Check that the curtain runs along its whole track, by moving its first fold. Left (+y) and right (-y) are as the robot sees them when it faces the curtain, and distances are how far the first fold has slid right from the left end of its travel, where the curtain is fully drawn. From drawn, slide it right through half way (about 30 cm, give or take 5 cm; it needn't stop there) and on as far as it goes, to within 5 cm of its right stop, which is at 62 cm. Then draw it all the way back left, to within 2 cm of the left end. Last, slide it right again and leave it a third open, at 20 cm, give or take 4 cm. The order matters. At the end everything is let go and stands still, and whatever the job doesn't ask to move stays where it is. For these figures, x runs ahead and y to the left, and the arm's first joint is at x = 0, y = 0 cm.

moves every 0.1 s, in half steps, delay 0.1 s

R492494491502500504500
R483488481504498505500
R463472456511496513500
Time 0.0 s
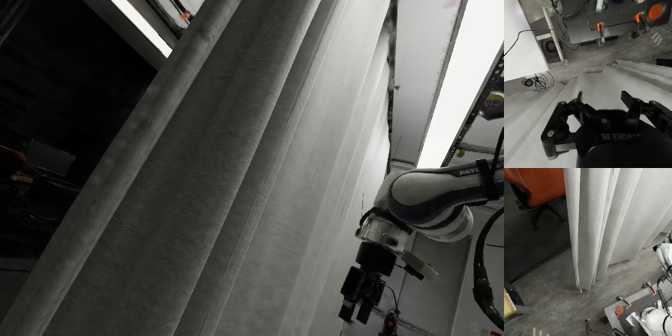C489 R569531398495600503429499429088e635440297

R442458432516494521500
R418438397523492532500
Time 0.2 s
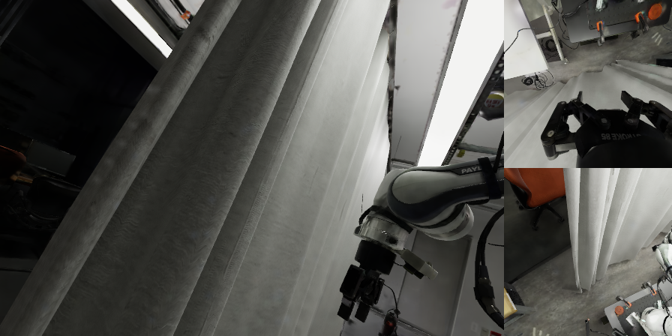C489 R566529397494600505431499428088e636440295

R405424373528492539500
R399416356530490545500
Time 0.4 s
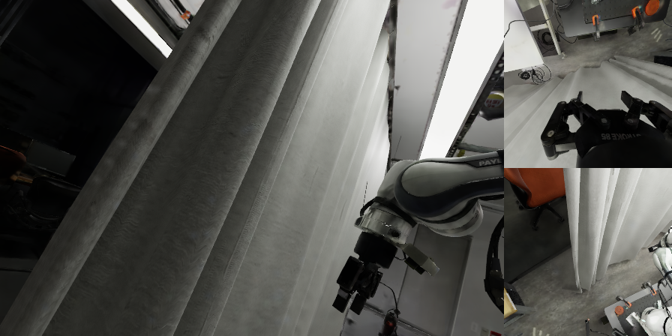C489 R558524389485598511433498426088e642443289

R400416350531490546500
R402418351530490548500
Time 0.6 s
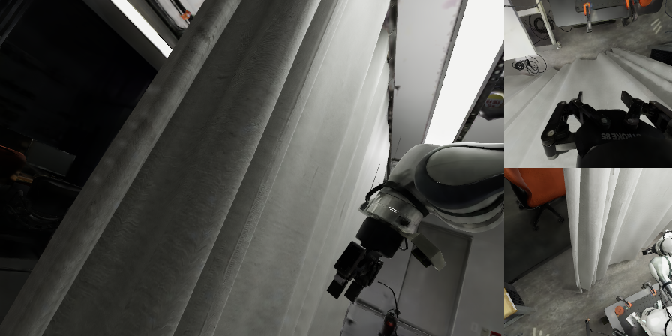C489 R549517379475595517436497423088e650448283

R404420354530490548500
R405422357530490548500
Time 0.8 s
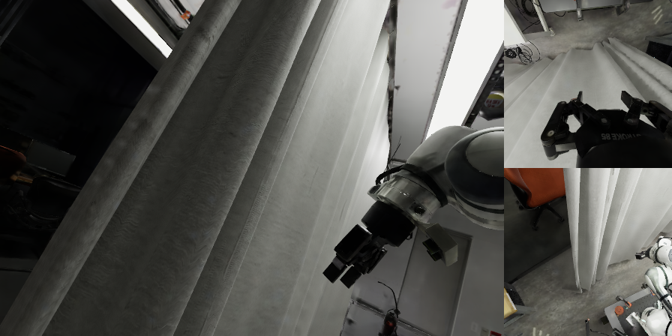C489 R541510369464590524439496421088e657454278

R404424359531490546500
R406424360530490545500
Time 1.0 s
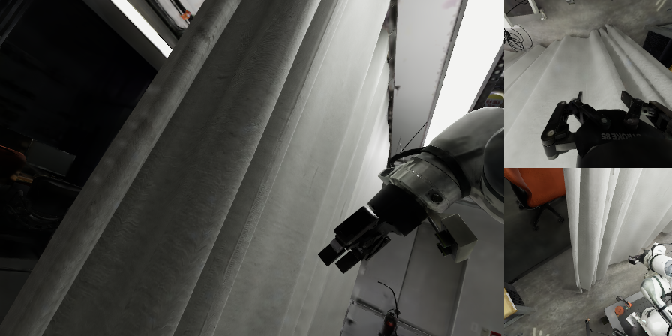C489 R532504359454584529442497418088e662459275

R405424362530490545500
R405424364527490546500
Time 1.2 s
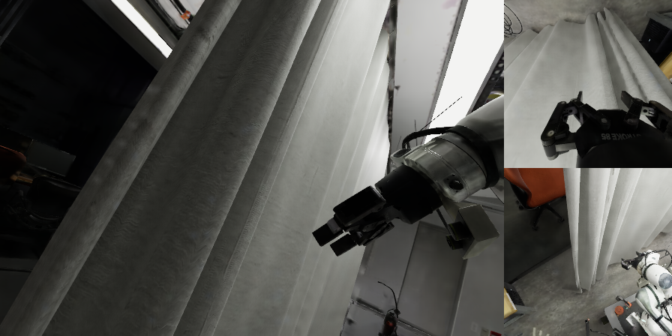C489 R526499351446578533445497417088e666462273

R404424366527490546500
R412430377525490540500
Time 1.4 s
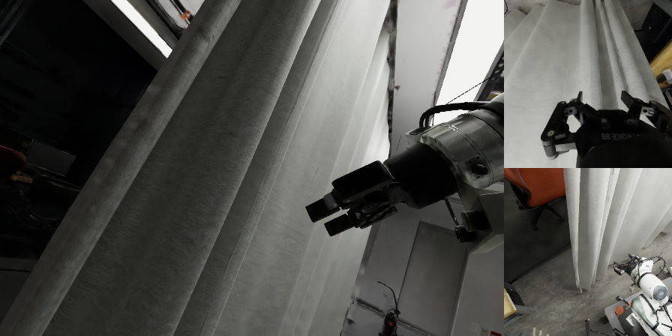C489 R518493341437568537448498415088e668464272

R417434387523492536500
R432444405519492532500
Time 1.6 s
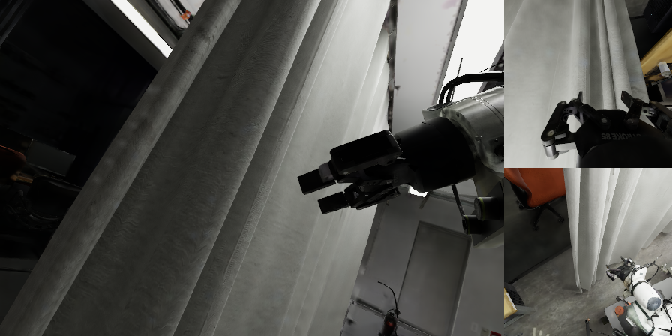C489 R511487331429559540450499413088e668465271

R439450421514494527500
R451460444511496520500
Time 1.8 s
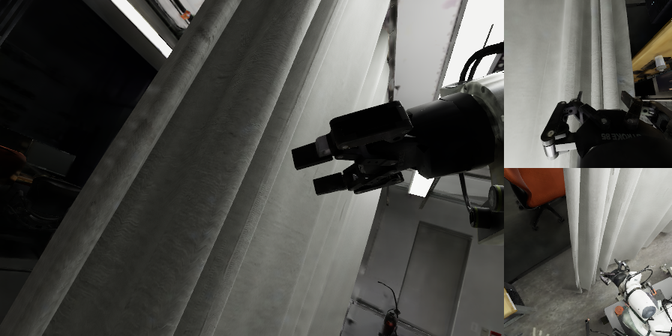C489 R506483323424551540453500412088e667466269

R459466460507498516500
R467476476505500512500
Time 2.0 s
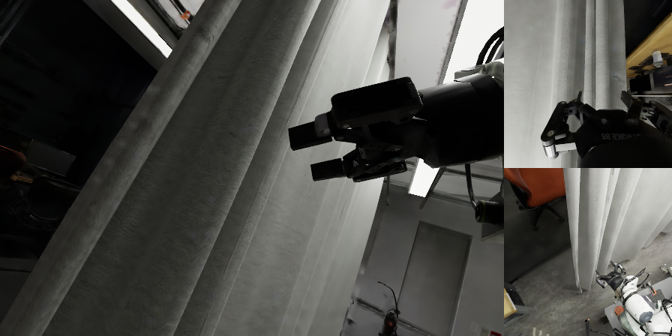C489 R503480318420545541455501411088e666466267

R474482485502500508500
R482488492
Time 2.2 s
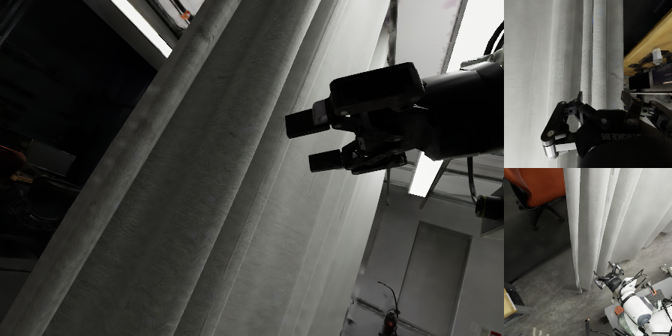C489 R502479316420543541455501411088e665466266

R486490496
R488492497
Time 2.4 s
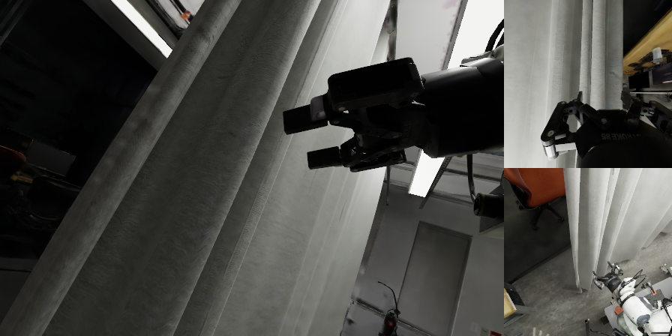C489 R501479316419542541455501411088e665466266

R489494498
R489494498
R489494498
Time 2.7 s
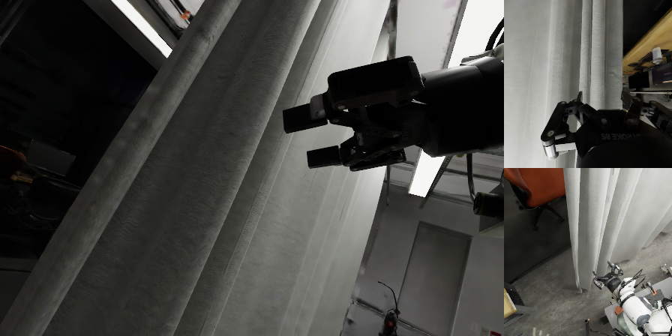C489 R501479316419542541455501411088e665466266

R489494498
R493496500
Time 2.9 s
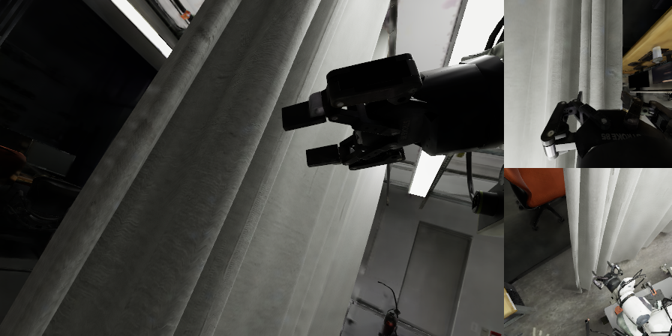C489 R500478316419542541455501411088e664466265

R496498500
hold
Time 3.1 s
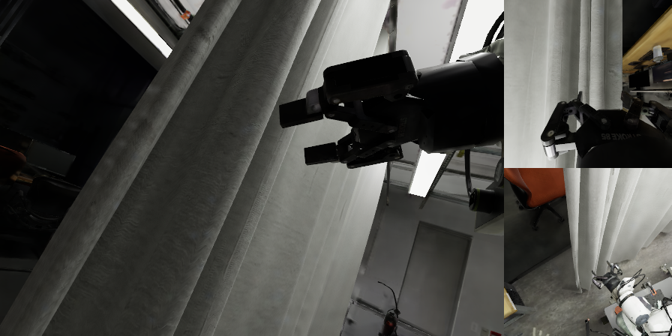C489 R500478316419542541455500411088e663466265

hold
hold
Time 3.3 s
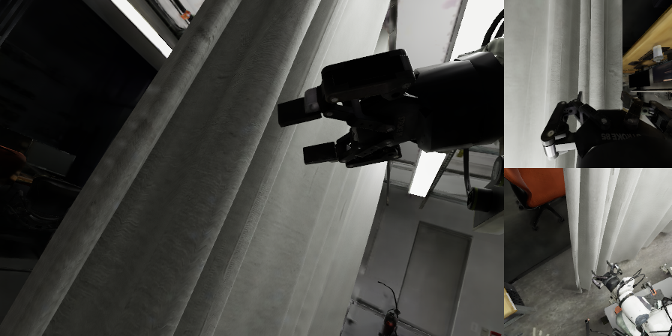C489 R499478316419541541455500411088e663465265

hold
R491500504
R480500511
R460502521
R444502530
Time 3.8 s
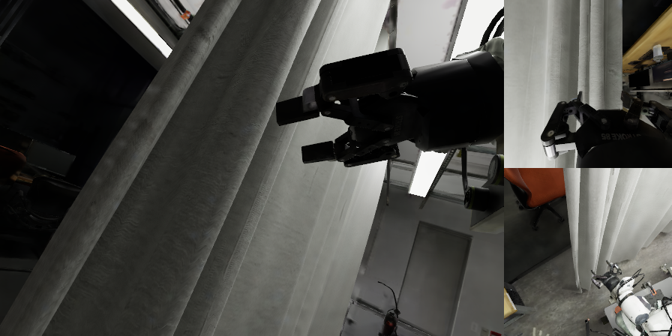C489 R498478317419541541455500411088e661464265

R437502533
R435502532
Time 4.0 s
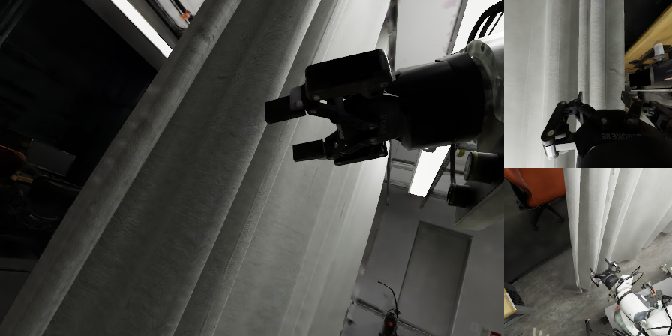C489 R495478318419541542454499411088e658462265

R447500524
R458500517
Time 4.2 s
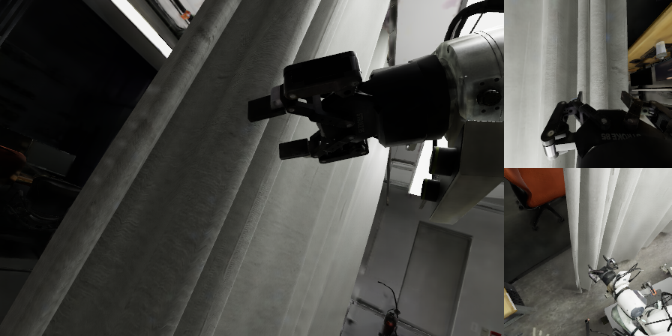C489 R491478321419541542454498411088e653458265

R473498510
R485498505505498496500
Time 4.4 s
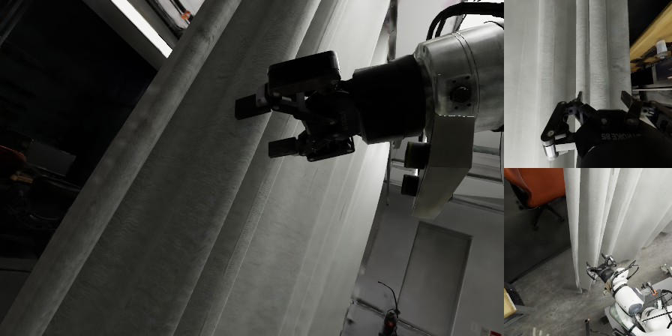C489 R487478322419542541454497411088e649455266

R492498502506498497500
R496498502506498497500
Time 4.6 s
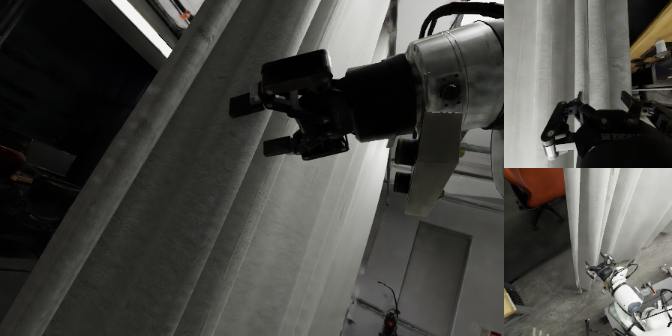C489 R487478322419542541454497411088e648455266

R498498503506498497460
R500498504506498497460
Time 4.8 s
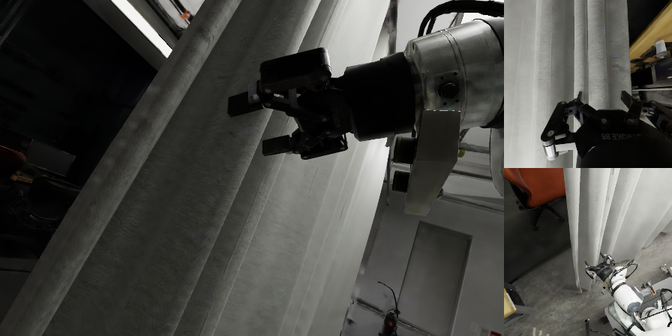C489 R486478322419542541454497411086e648455267

R500498504506498497460
R500498504505498499460
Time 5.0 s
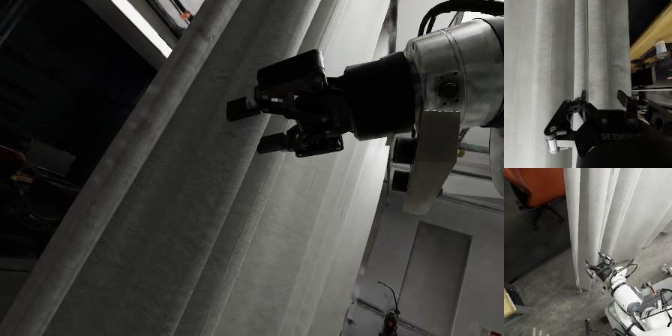C489 R486478322419542541454498411070e648455266

R500498504503498499460
R500500493501498498460
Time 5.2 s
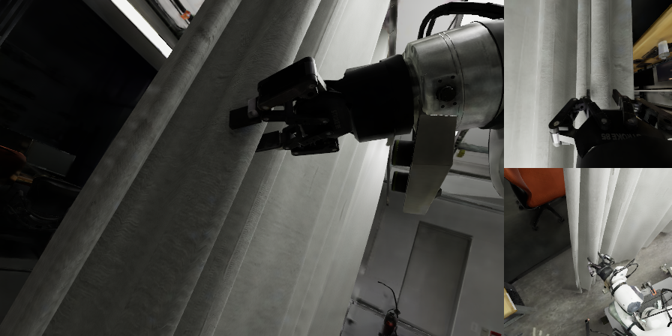C489 R487478324419541542453499412053e648455266

R496500491501496498460
R496500491501496498460
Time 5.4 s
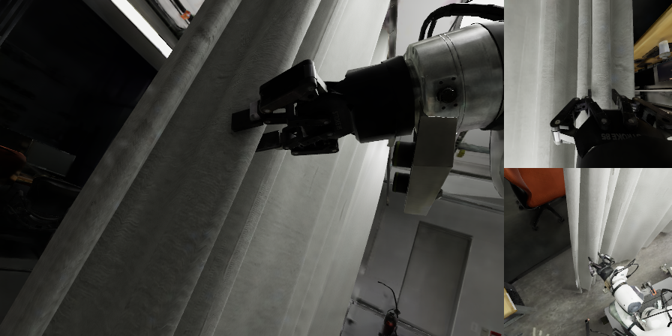C489 R487478324419541542453499412049e648455266

R496500491501496498460
R496500491
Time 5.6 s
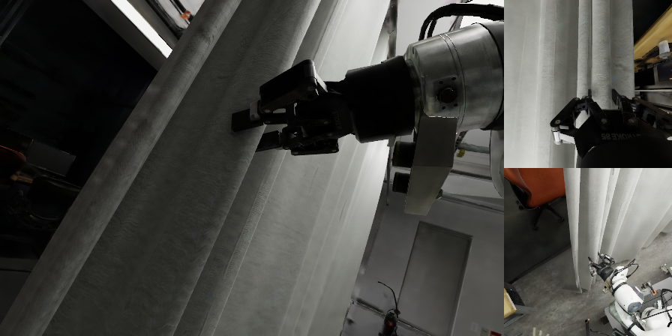C489 R487478324419541542453499412049e648455266

R502500501501498498490
R508500514500500500490
R525500545
R540500574
R563500619
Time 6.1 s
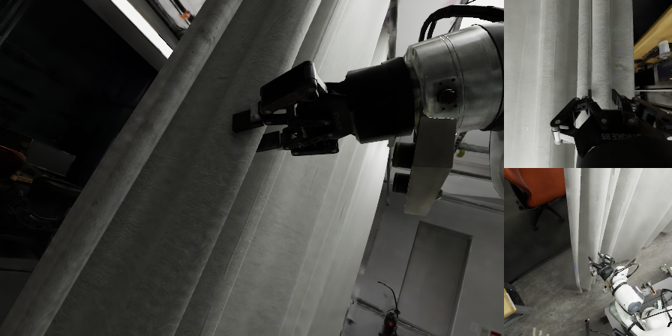C489 R489478326420541543453499412049e649455267

R578500649
R585500665
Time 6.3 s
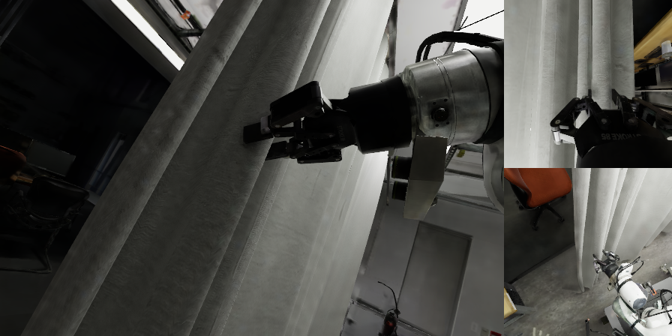C489 R494478336420542543453499412049e651454271

R586500667
R583498664
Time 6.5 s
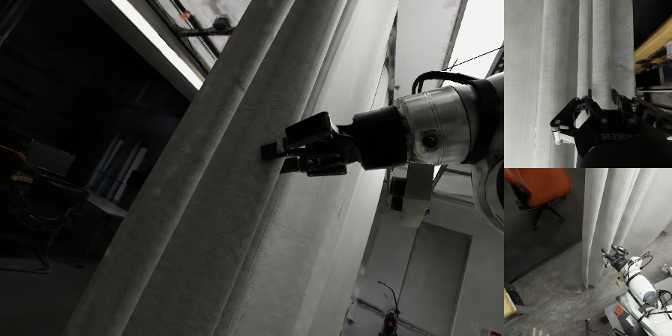C489 R499478346420542543452500412049e653453275

R581498660
R578498656
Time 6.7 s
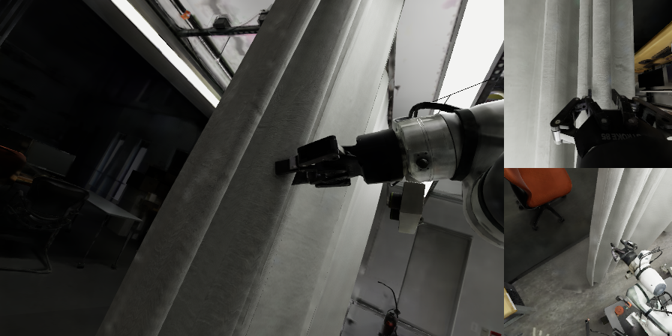C489 R505478358421542543452500412049e656452280

R576498653
R575498650
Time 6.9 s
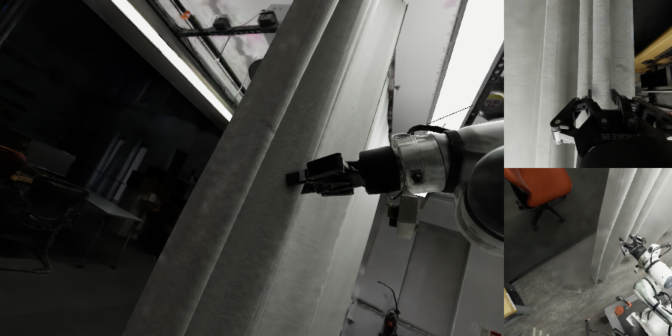C489 R512478371421542544452500412049e659452286

R575496650
R574496652
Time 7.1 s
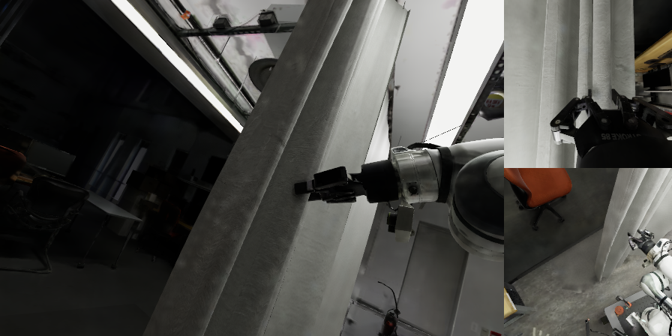C489 R518478382421542544452500412049e662452292

R574496652
R574496652
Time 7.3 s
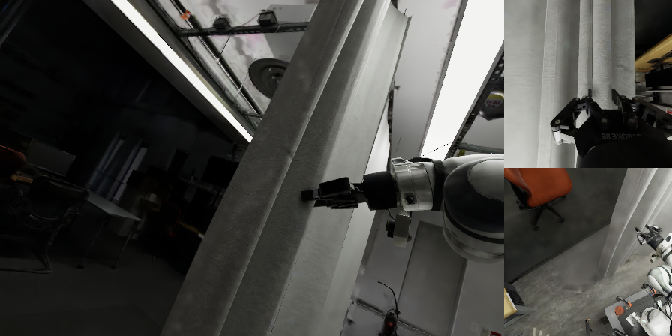C489 R525478397420541544451500413049e664452300

R576496653
R575496654
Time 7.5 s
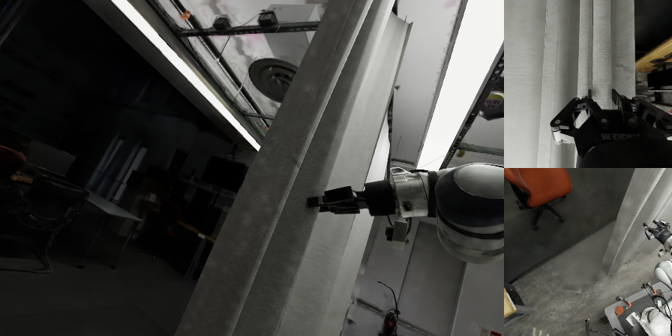C489 R529478405420541544451500413049e666453304

R575496657
R575494657
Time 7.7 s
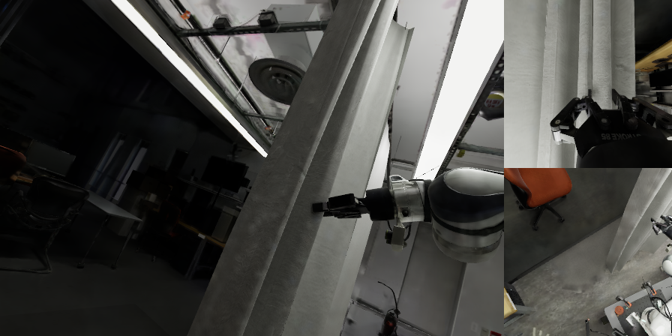C489 R537478420420541544451500413049e668455311

R575494657
R572494648
